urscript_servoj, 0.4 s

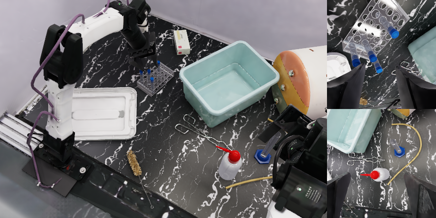R joints -3 51 75 -57 -12 16, 237 -270 330, 84 16 -53, -2 -95 -31, 89. L joints -2 115 98 -57 13 -38, 420 224 114, 28 -25 -93, 50 -79 36, 49. Camera -191 -185 975, 46 27 -85, 50 -87 0
servoj([-0.0491, 0.8955, 1.3135, -0.9943, -0.2085, 0.2755]) # right
rq_move(2) # right
servoj([-0.0400, 2.0099, 1.7094, -0.9875, 0.2277, -0.6657]) # left
rq_move(116) # left

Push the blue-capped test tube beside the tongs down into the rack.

servoj([-0.1286, 1.8268, 1.4794, -0.6889, 0.0828, -0.3957]) # left
rq_move(120) # left
